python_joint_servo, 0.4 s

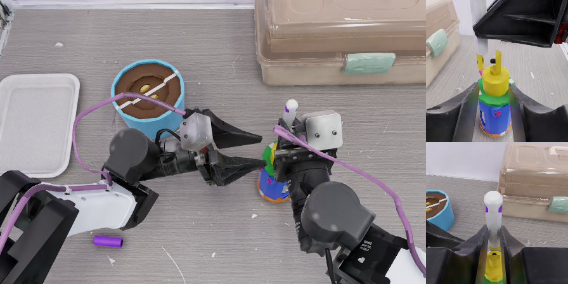R joints 54 73 39 34 46 0, 315 -76 247, 99 15 -1, 15 -99 0, 16. L joints -31 106 40 77 50 -9, 300 -30 184, 14 -98 14, -99 -15 0, 39. Camera 0 8 856, 42 4 -90, 2 -100 -4
right.servo_j([0.948, 1.272, 0.673, 0.592, 0.802, 0.000])
right.gripper.move(0.016)
left.servo_j([-0.535, 1.844, 0.706, 1.349, 0.874, -0.161])
left.gripper.move(0.039)

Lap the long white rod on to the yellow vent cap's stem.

right.servo_j([0.972, 1.252, 0.661, 0.579, 0.826, -0.005])
right.gripper.move(0.001)
left.gripper.move(0.038)
